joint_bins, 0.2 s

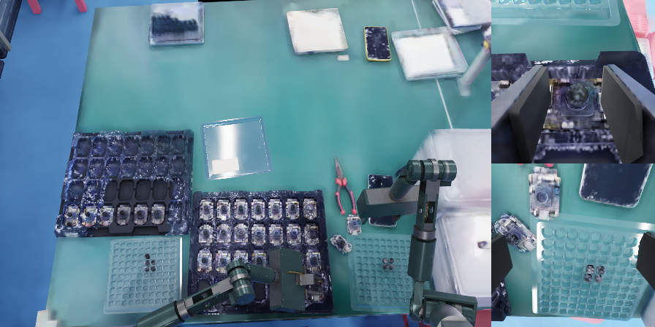R joints -70 73 99 -111 17 133 -5, 426 -414 131, -1 1 -100, 3 -100 -1, 80. L joints -95 -111 160 -81 -17 58 27, 269 -231 47, -4 -75 -66, -100 6 0, 31. Camera 31 -48 1245, 46 -1 -89, -5 -100 -2

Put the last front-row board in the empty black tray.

128 128 128 128 128 128 128 255 128 128 128 131 127 125 130 97
